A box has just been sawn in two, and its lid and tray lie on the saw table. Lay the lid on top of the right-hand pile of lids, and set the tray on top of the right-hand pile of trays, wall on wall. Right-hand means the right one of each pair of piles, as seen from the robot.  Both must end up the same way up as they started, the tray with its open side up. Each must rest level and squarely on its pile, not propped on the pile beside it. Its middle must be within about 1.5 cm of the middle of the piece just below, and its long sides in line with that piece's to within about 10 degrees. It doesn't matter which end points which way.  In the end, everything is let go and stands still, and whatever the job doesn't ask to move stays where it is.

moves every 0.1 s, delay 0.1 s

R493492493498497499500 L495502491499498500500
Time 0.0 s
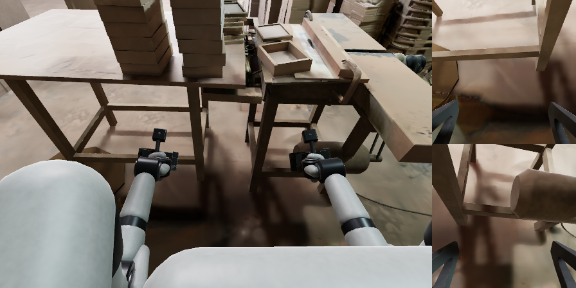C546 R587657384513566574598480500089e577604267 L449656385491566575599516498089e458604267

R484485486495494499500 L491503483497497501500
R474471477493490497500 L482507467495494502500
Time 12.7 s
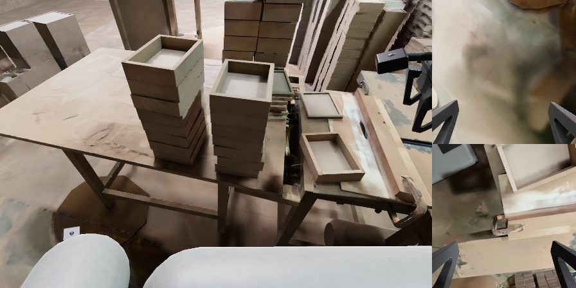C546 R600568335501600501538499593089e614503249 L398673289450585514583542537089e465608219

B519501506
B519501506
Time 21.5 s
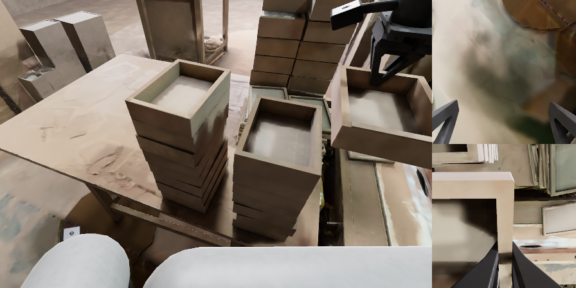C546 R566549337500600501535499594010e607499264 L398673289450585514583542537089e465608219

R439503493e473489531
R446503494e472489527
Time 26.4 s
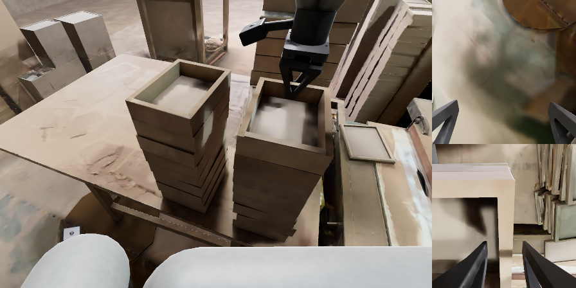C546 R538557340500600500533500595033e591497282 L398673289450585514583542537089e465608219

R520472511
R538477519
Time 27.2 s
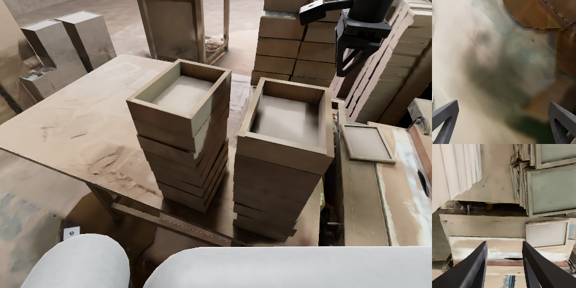C546 R571558355500600501531499595033e598497273 L398673289450585514583542537089e465608219

R553547506498498497500
R552548505499498498500
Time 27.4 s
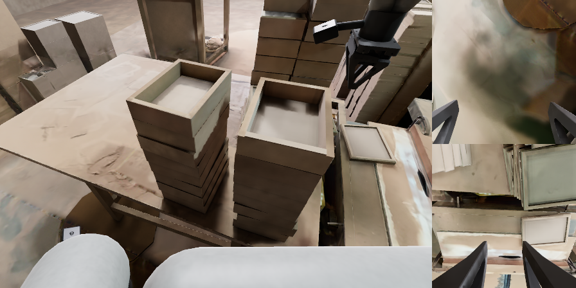C546 R581567357501600500528499596033e602500273 L398673289450585514583542537089e465608219

R551550504499498498500
R551551503499498497500
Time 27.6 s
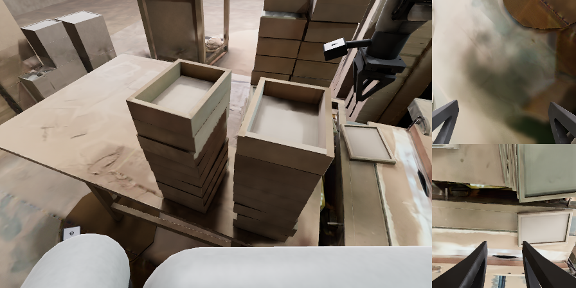C546 R590576358502600500526499596033e604504273 L398673289450585514583542537089e465608219

R550550502498498497500
R549550501498498498500
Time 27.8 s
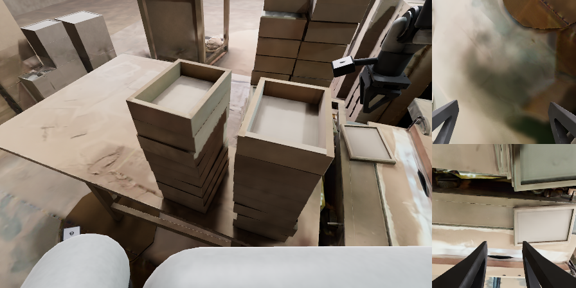C546 R599586360504600500525500597033e606508275 L398673289450585514583542537089e465608219

R550550502499498498500
R550550502499498497500
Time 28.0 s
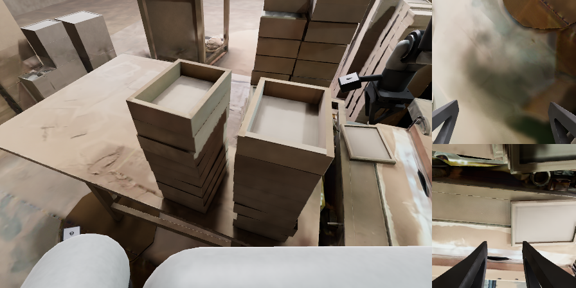C546 R608596360505600499523500597033e607513276 L398673289450585514583542537089e465608219

R543544501499498497500
R537539501498498498500
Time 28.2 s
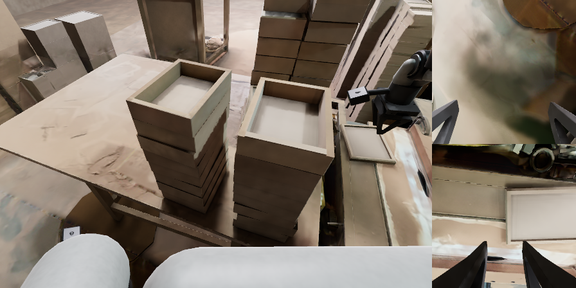C546 R619604360507600498524500597033e608518278 L398673289450585514583542537089e465608219

R523529503
R516521502
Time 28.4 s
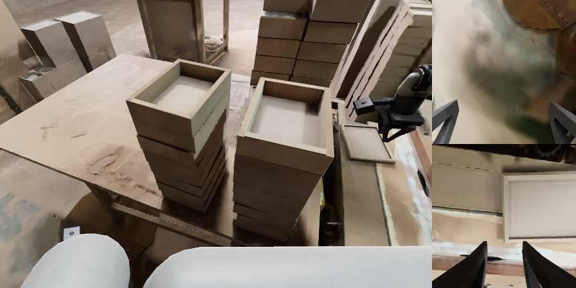C546 R625611361507600497522501597033e608522281 L398673289450585514583542537089e465608219

R508511500
R503503501
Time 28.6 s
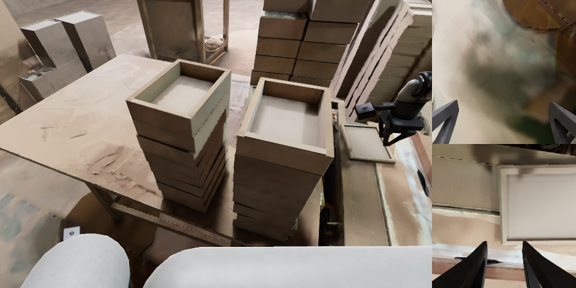C546 R626613361507600497522502598033e608523281 L398673289450585514583542537089e465608219

hold
R502499501
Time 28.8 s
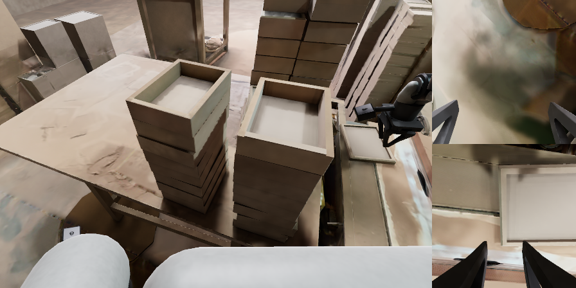C546 R625613361507600497522501598033e608523282 L398673289450585514583542537089e465608219

R503499500
R503500500
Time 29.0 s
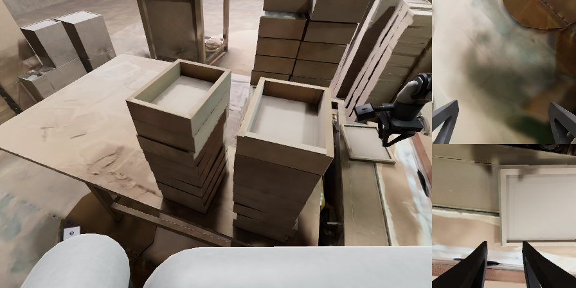C546 R626613361507600497522501598033e608523282 L398673289450585514583542537089e465608219

R502500500
hold
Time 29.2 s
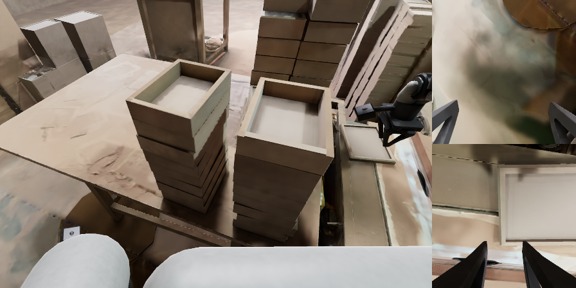C546 R626613361507600497521501598033e608523282 L398673289450585514583542537089e465608219

hold
hold
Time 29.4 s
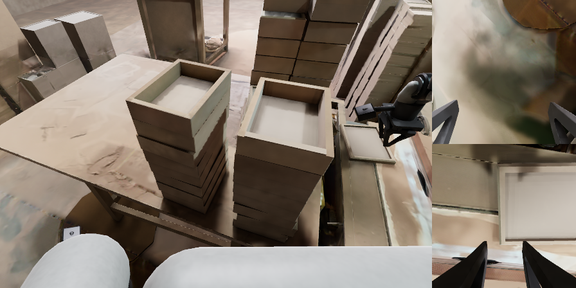C546 R626613361508600497521501598033e608524282 L398673289450585514583542537089e465608219

R500512499500499499500
R500524498
R499536495
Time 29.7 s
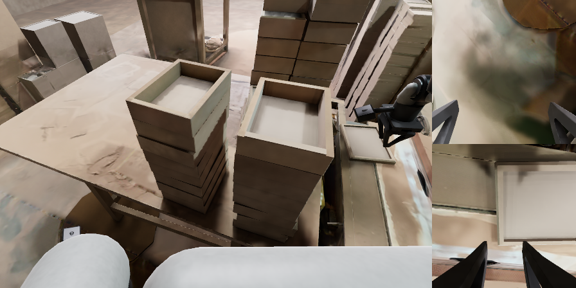C546 R627617361509600498521500598033e608526282 L398673289450585514583542537089e465608219

R498540495
R499530497
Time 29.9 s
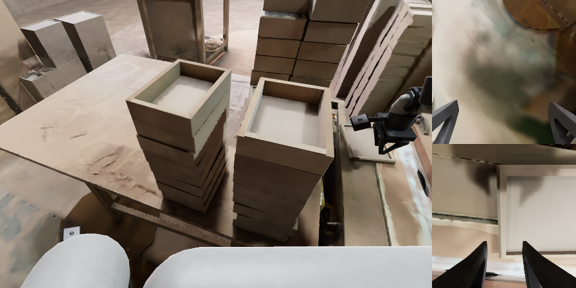C546 R627627360509600497521501598033e608530284 L398673289450585514583542537089e465608219

R499520499
R500512500
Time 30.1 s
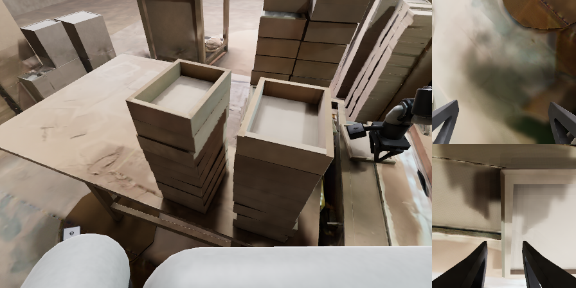C546 R627630359508600497520502598033e607532285 L398673289450585514583542537089e465608219

R500509501
R500504501500500499467
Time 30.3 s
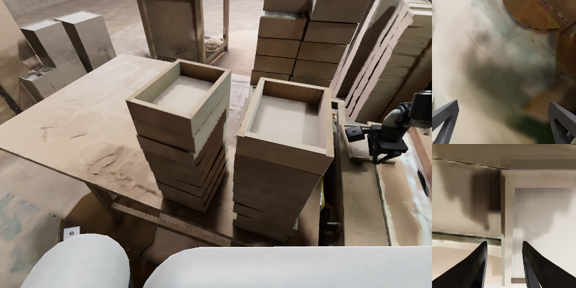C546 R627631360509600498521501598033e607533286 L398673289450585514583542537089e465608219

R499503500499500499467
R499501500499500500481
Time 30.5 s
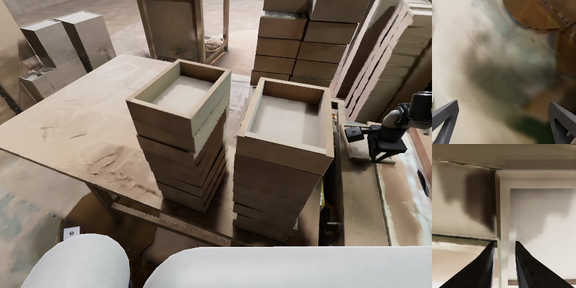C546 R627632360509600498520500598010e607534286 L398673289450585514583542537089e465608219

R499500499499500500491
R499501498499500500491
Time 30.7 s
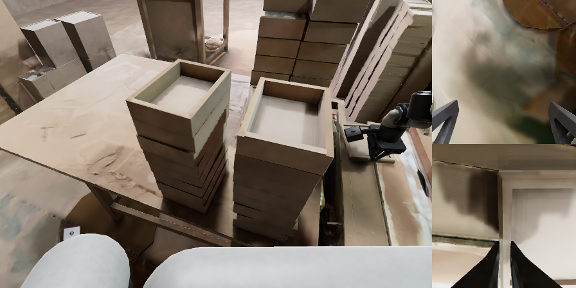C546 R627632361509600498520500598010e607534286 L398673289450585514583542537089e465608219

R499501498499500500491
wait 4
R500487498
R500473498
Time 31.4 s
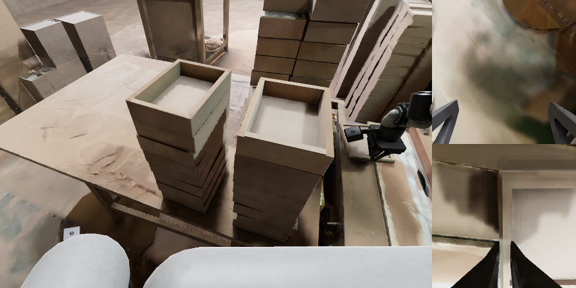C546 R626632360509600497520501598010e607533286 L398673289450585514583542537089e465608219

R502452493501500501491
R510432492503501501491
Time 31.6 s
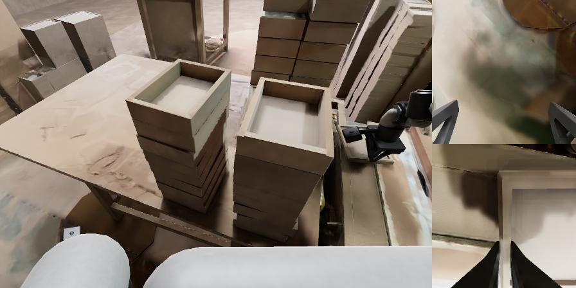C546 R624627357508600494517504598010e608529283 L398673289450585514583542537089e465608219

R516422486504501502491
R515424480505500503491
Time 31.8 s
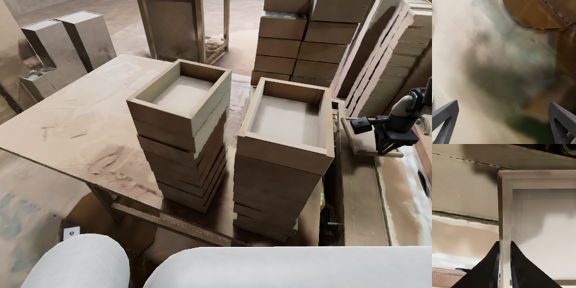C546 R626612355507600496517503598010e610521276 L398673289450585514583542537089e465608219

R494435482504500504491
R474443490503500504491
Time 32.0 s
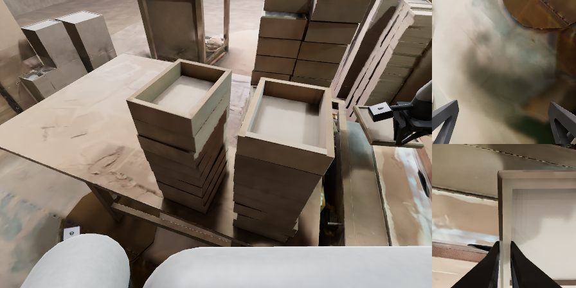C546 R627600350504600497517502599010e612514269 L398673289450585514583542537089e465608219

R450465509503499503491
R439484520
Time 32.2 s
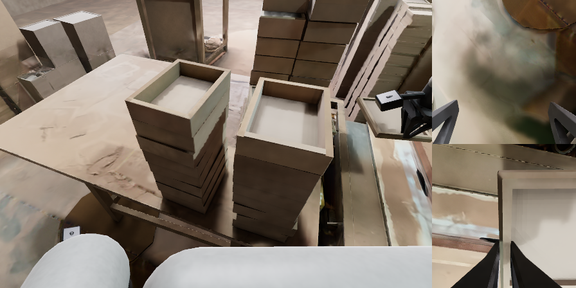C546 R618592351503600499517500599010e611510267 L398673289450585514583542537089e465608219

R432499525
R429505526e489510531
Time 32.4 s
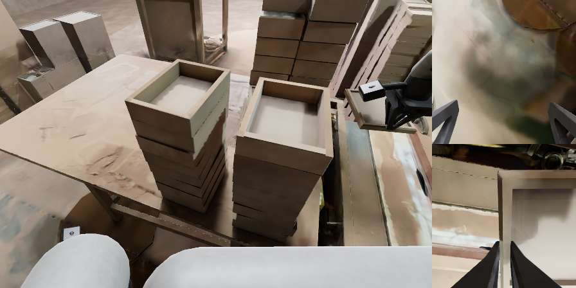C546 R605593354502600498517501599010e609510271 L398673289450585514583542537089e465608219

R439504525e489512530
R447503523
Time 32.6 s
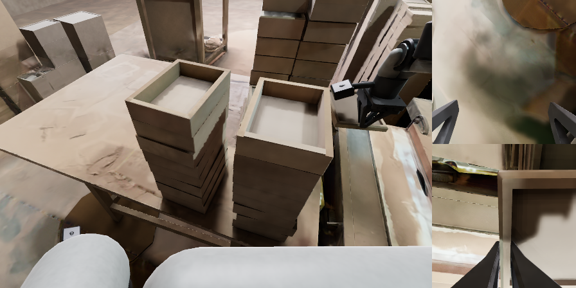C546 R591593360501600500516500599010e607512277 L398673289450585514583542537089e465608219

R463503515
R473500513
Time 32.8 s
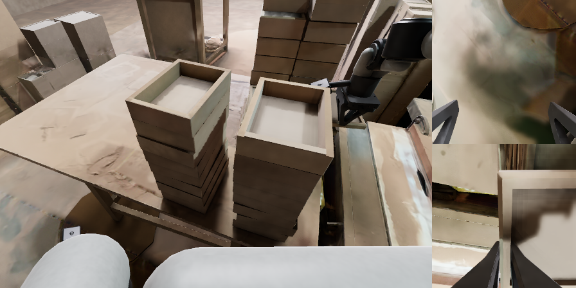C546 R583596362501600498515502599010e604515282 L398673289450585514583542537089e465608219

R489496509
R499494507
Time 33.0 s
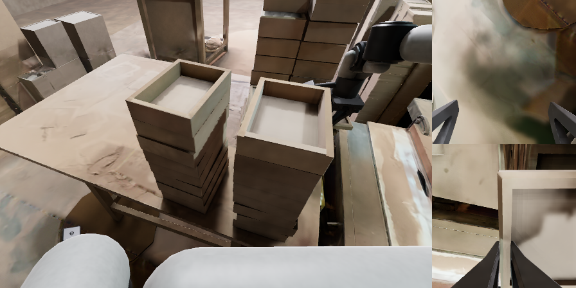C546 R578597363501600498514502599010e603516284 L398673289450585514583542537089e465608219

R504494505
R504494504
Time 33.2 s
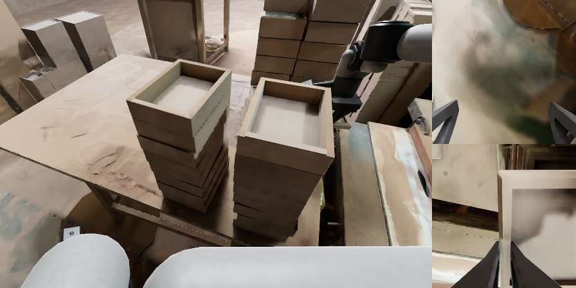C546 R579597363501600498515502599010e603516284 L398673289450585514583542537089e465608219

R503494504
R503494504
R502495504
R502496503
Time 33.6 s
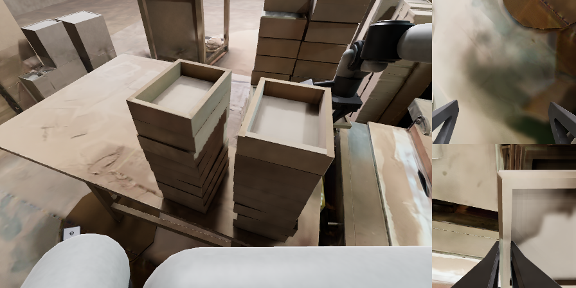C546 R579597364501600499515501599010e603515284 L398673289450585514583542537089e465608219

R502496502
R502498501
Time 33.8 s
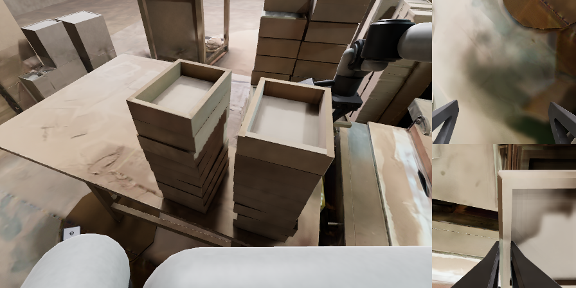C546 R579596364501600499515501599010e603515284 L398673289450585514583542537089e465608219

R501498500
hold
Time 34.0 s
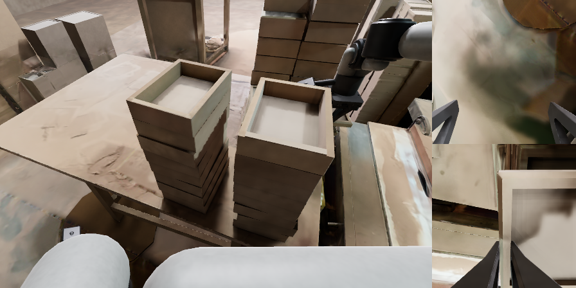C546 R580596364501600500516500599010e603515284 L398673289450585514583542537089e465608219

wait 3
R496506504500501499491
R493512508
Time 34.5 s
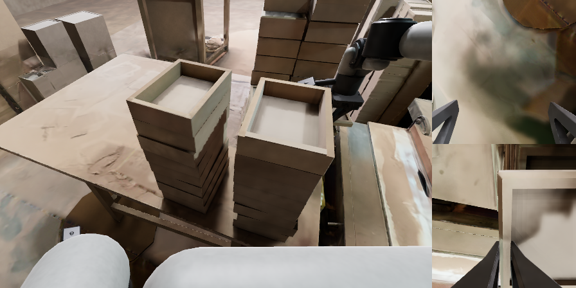C546 R580596364502600500517500599010e602515284 L398673289450585514583542537089e465608219

R491516510499500499491
R488518508499499499491
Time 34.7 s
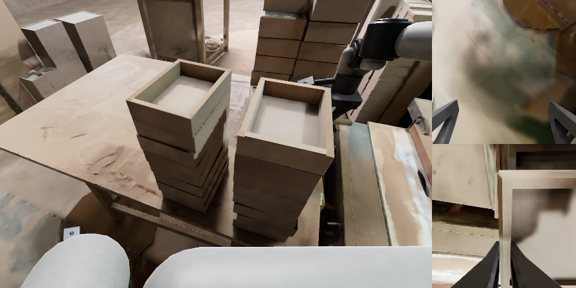C546 R579598367503600501518499598010e601517286 L398673289450585514583542537089e465608219

R492515504
R495511503
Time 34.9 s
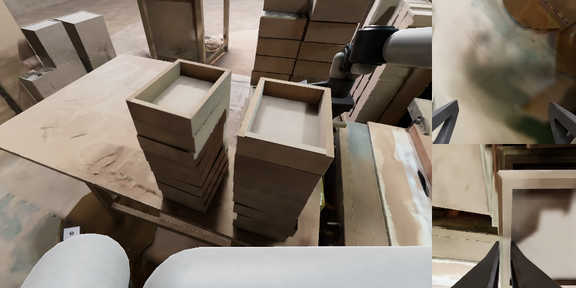C546 R578601368503600500518500598010e600519288 L398673289450585514583542537089e465608219

R498509502
R498508502
